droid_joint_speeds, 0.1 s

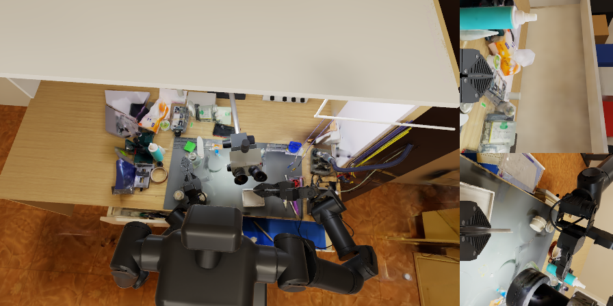R joints 17 -57 9 -102 -15 -27 61, 308 -168 102, 5 87 -50, 94 12 31, 7. L joints 16 18 -33 -109 5 -6 60, 424 183 123, 91 40 -8, 40 -91 0, 0. Camera 4 -47 1326, 36 1 -93, 7 -100 1

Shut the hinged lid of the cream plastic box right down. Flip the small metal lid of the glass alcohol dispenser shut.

[0.33, 0.20, -0.24, 0.14, 0.58, -0.71, -0.49, 1.00, -0.18, 0.13, -0.22, 0.12, 0.16, -0.08, 0.24, 1.00]
